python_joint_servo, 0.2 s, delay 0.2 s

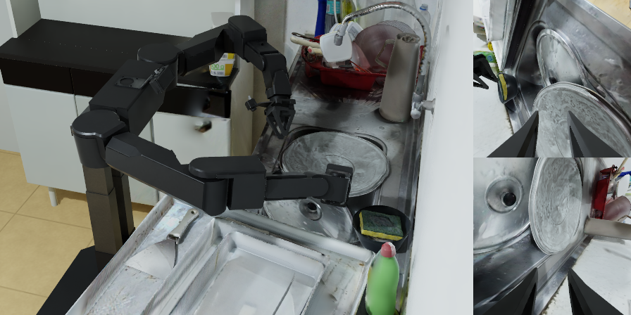R joints -94 24 104 -55 18 10 -63, 709 -52 120, -5 83 -55, 2 55 84, 33. L joints 85 -62 -81 115 6 -45 8, 514 155 108, 30 -73 -61, -45 46 -77, 31. Torso joints 100. Base. Camera 832 -1435 1181, -23 78 -58, 96 28 0
right.servo_j([-1.649, 0.413, 1.818, -0.952, 0.310, 0.177, -1.105])
right.gripper.move(0.033)
left.servo_j([1.482, -1.088, -1.406, 2.000, 0.099, -0.786, 0.146])
left.gripper.move(0.031)
torso.move(0.100)
base.move(0.000, 0.000, 0.000)

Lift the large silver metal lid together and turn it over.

right.servo_j([-1.620, 0.413, 1.818, -0.996, 0.310, 0.165, -1.049])
right.gripper.move(0.034)
left.servo_j([1.460, -1.151, -1.423, 1.921, -0.084, -0.763, 0.399])
left.gripper.move(0.032)
base.move(0.000, 0.000, 0.001)
